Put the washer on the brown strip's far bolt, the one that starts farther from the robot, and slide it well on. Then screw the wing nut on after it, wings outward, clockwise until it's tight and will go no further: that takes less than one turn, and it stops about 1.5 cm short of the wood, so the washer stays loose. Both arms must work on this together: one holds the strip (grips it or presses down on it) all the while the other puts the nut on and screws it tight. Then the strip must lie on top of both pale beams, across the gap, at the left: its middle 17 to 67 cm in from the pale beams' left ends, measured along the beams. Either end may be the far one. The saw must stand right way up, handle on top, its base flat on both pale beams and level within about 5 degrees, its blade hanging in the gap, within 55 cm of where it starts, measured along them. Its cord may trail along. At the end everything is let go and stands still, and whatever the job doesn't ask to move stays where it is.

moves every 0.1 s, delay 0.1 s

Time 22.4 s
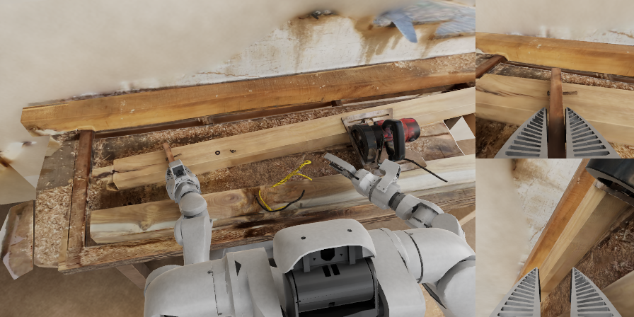C559 R578762406437534570548588501050e625713268 L448776405466559573591501542028e476725258

R448494529508476487500 L502495499500501498490
R449494529508475485500 L501486499501502497490e493499498
R450494528509474482500 L501469501503506492490
R451493529510474481500 L500459502505509487490
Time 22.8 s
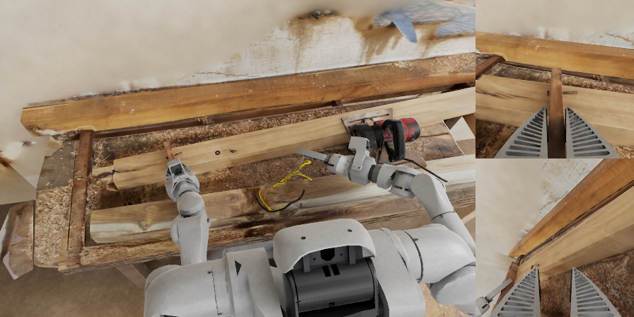C559 R553765415422544545560574530050e630714298 L449771405472560575592495538028e473724257

R454492529511475480500 L500462503507511484490
R456491529512475480500 L502470505507512483490
R458490528512475480500 L501478505507513483490
R460488528513476479500 L502480507507513482490
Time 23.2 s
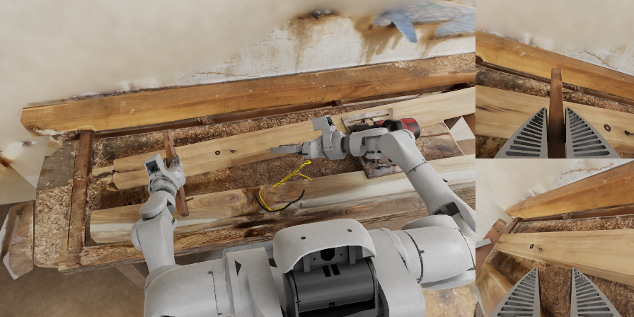C559 R534768420425562523561551561050e625709326 L449758406499555584592468521028e465723255

R459486528513477479500 L501484505507513482490
R456486525512477480500 L501484506507513482490
R456486524512477480500 L499484506507512482490
R456485523513477480500 L497482507508512482490e459484511
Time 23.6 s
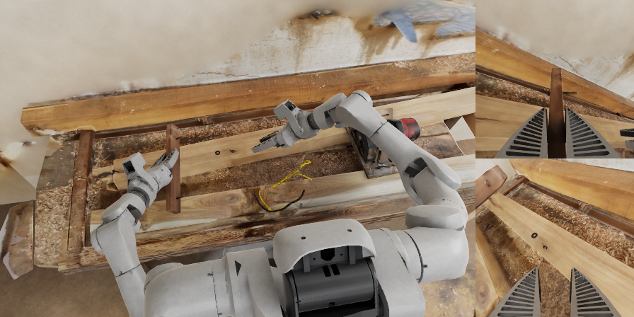C559 R518771425441580510547524585050e610699350 L450752408528543586582443501027e453720257

R456485520513477480500 L496484506507510485490e463484510
R455485517512477480500 L492488504505508489490
R455485512512477480500 L496490504503505492490
R453483509513477481500 L498493503502503495490
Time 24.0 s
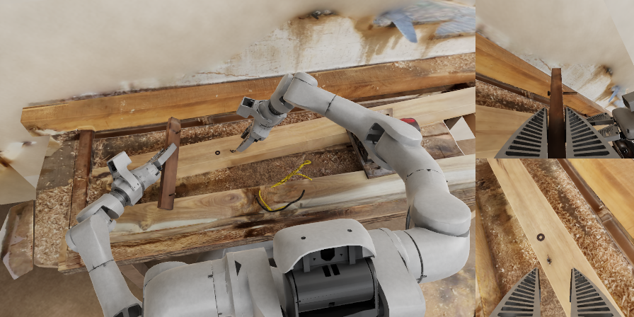C559 R505772427462592507524503597050e591688363 L449748409544531584571431488027e442715260

R457483495514477480500 L501495502502502497490
R460482482514476480500 L500496502
R468494476512480482500 L500496502
R475505478512483485500 L501496501
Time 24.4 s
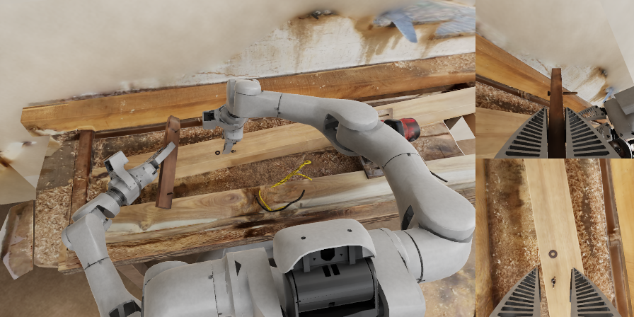C559 R489770421489598516486482597050e568677365 L448747409546528584569429486027e440714262

R485513488507491491500 L501497501
R492514499502497497500 L501498501
R498513504
R499510501
